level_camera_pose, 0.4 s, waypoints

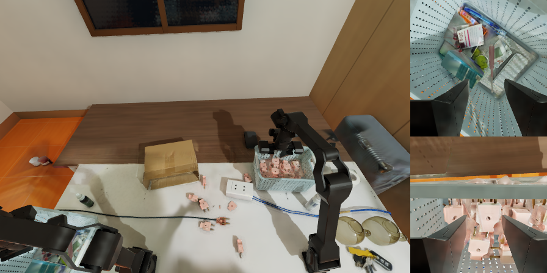R 314 703 484, 1 100 2, 100 0 -6, 39. L -527 606 108, -20 98 2, 87 17 46, 40. Camera 817, -3 75 66, 100 3 0
R579676371501600502600500494039 L368651277480598502587517546040

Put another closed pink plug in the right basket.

R570663367500599513598497521056
